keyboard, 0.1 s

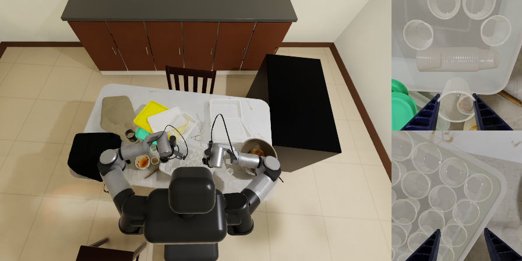R 127 1162 292, -3 98 18, 99 1 10, 53. L -164 1151 322, 0 100 -1, -28 -1 -96, 40. Camera 1271, 2 91 41, 100 -2 0

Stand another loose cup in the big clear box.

R> d24 s6 e4 L> d26 w8 e2 x2
